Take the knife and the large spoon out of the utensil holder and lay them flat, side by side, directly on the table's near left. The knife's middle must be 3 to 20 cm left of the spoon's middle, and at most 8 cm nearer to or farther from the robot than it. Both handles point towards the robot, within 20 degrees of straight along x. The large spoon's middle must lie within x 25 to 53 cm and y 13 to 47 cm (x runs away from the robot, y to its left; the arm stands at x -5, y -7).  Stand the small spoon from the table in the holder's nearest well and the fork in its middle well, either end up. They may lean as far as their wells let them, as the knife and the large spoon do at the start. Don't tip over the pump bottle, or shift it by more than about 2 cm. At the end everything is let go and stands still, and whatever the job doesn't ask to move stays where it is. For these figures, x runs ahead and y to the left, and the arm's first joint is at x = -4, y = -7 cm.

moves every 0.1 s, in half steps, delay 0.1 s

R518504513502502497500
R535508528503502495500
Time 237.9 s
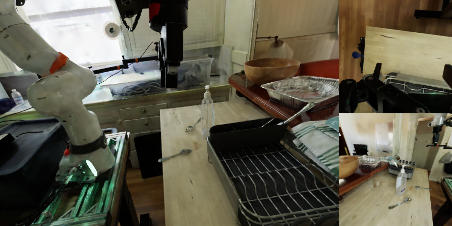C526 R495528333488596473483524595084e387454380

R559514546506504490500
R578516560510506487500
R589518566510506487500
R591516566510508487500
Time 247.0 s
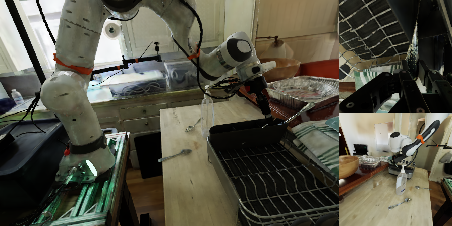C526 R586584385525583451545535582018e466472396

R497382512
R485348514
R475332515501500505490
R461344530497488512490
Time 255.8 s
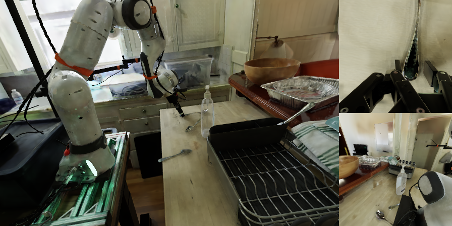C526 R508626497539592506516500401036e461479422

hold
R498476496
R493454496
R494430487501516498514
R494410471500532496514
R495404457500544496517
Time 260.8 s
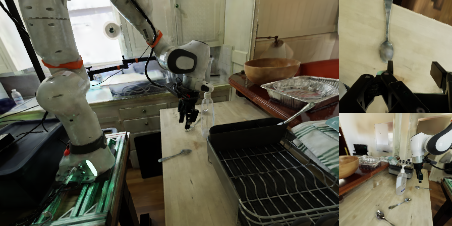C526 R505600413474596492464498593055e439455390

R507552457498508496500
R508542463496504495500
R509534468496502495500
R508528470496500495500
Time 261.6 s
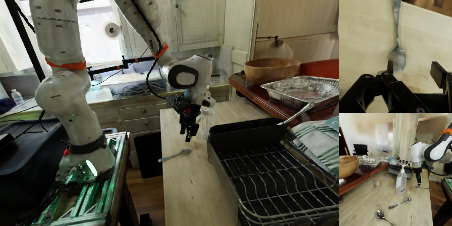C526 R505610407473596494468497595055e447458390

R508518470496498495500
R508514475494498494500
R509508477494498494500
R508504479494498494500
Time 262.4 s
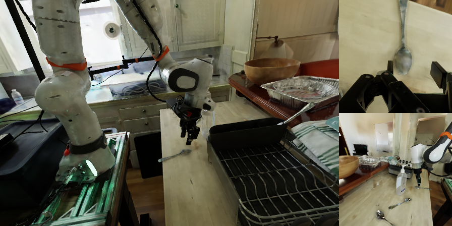C526 R506613405474596493466498594055e448459390

R502500492
hold
hold
R498496503
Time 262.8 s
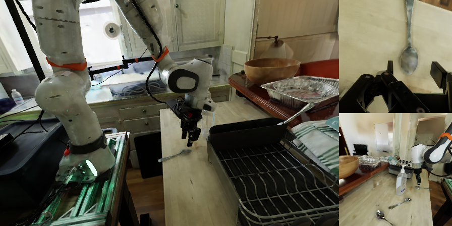C526 R506613403475597492467499594055e448459389

R498496503
hold
hold
hold
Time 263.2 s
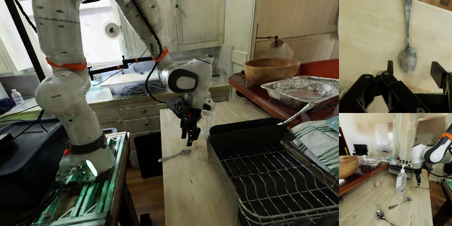C526 R506613404475597492467500594055e448459390

hold
hold
hold
hold
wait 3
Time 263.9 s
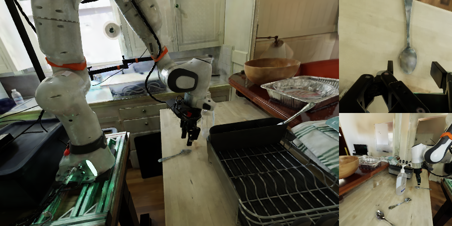C526 R506613403475597492467500594055e448459390

hold
R497516501
R496530500500498500500
R495548501500496500494
R497560501500496500493
R499564502500496500495
R502560501
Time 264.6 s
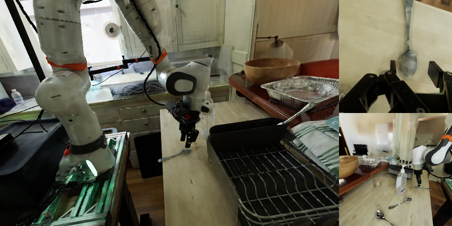C526 R504617404476597492466500594049e450460390

R504554500
R507544500
R509536501
R512532500
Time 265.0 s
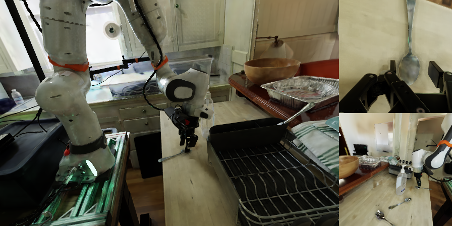C526 R503622403476597492465499594049e454462391

R513528501
R513528501
R513526501
R512528503
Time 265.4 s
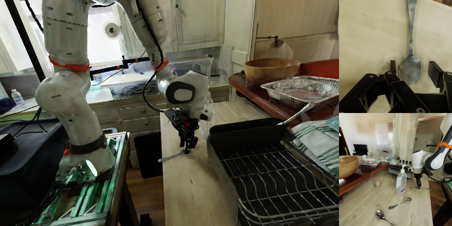C526 R503624403476597492465499594049e456463391

R512528503
R512526503
R513524501
R515522502
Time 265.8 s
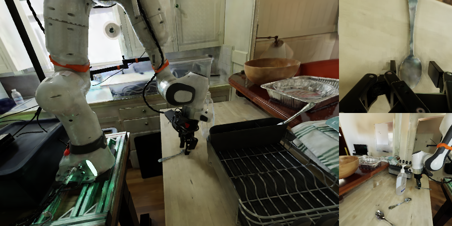C526 R503625403476597492465499594049e457464391

R515520502
R513518501
R513518501
R511516502
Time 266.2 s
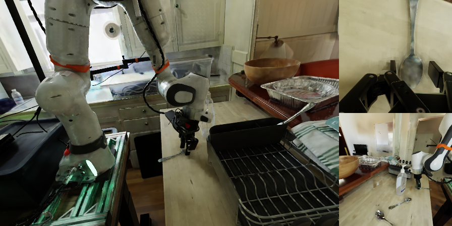C526 R504626403476597491465500594049e458465392

R508512502
R503508502
R502504501
R498504499
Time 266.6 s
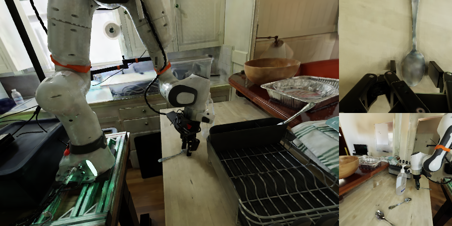C526 R505627404476597491465500594049e459466392

R498504499
R498504499
R498498499
R498492499
R498492499
R497492498
R497492498499500502460
R497492498499500502460
R494490499499500502460
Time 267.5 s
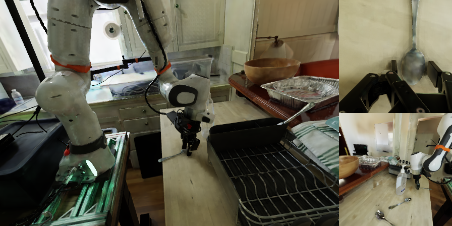C526 R506626404477597491465500594035e459466392

R489488496500502504465
R488488493500502504468
R488488493500502504468
R488488493500502504468
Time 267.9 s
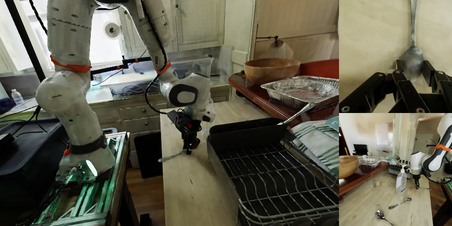C526 R506626404477597491465500594032e459465392

R488488493
R488488493
R488490493
R490490497
R494490499
R497490501
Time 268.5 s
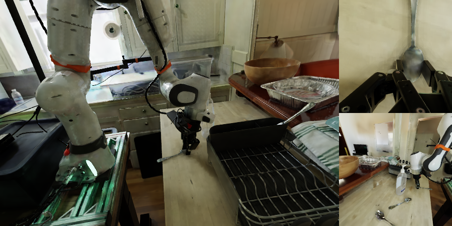C526 R505626403475596491465500594032e458465392

R498490503
R500492504
R497496505
R495498504
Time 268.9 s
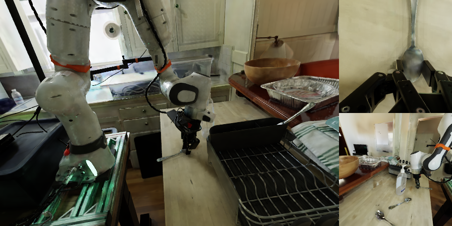C526 R505625403475596491466500594032e458465392

R495500504
R497502505
hold
hold
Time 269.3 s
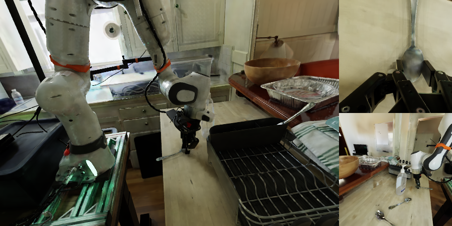C526 R504625404475596491466500594032e457464392

hold
hold
hold
hold
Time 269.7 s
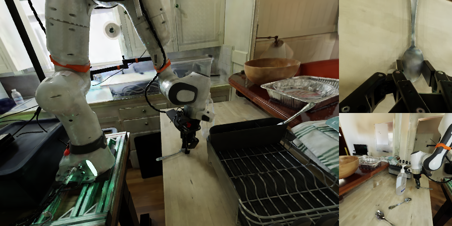C526 R504625404475596491466500594032e457464392

hold
R502486501
R502472501
R503446499
R501424498
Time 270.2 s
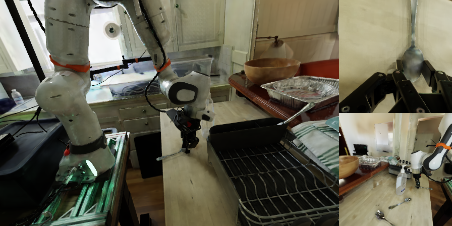C526 R505623404476597492466499594032e455463391

R498420496
R495424497
R492448498
R490470497
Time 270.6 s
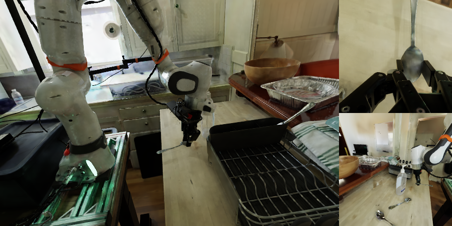C526 R506613404476597492466499594032e449459390

R490488497
R490496497
R492498498
R496498500
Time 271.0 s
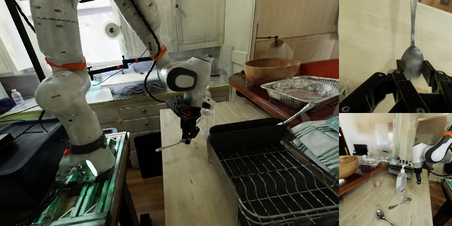C526 R505612404476597492466500594032e447458389

hold
hold
hold
hold
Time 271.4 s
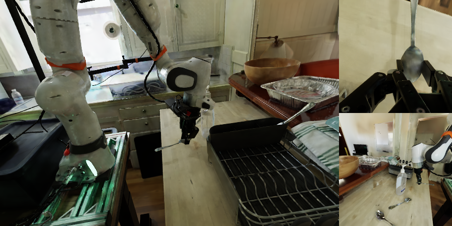C526 R505611404475596491465499594032e446458389

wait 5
R507478500501502494490
R513456498503504488490
R529418494505506475490
R539386488507510465490
R552366482509512457490
